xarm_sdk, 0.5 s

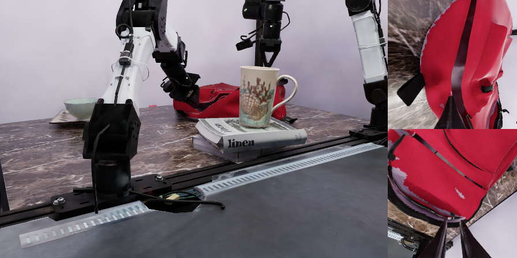R 342 -263 187, 13 -4 -99, 72 -68 13, 24. L 434 -29 65, 26 -63 -73, 18 -71 68, 0. Camera -552 563 269, 83 -49 -25, -51 -86 -1
right.set_servo_cartesian([342.2, -262.8, 186.8, 172.7, -3.5, 47.3])
right.set_gripper_position(221)
left.set_servo_cartesian([433.5, -28.9, 64.7, 137.0, -3.9, 18.0])
left.set_gripper_position(0)

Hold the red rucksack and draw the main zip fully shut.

right.set_servo_cartesian([332.3, -268.1, 178.7, 173.2, -0.2, 48.9])
right.set_gripper_position(228)
left.set_servo_cartesian([439.1, -53.6, 50.1, 136.0, -4.2, 17.0])
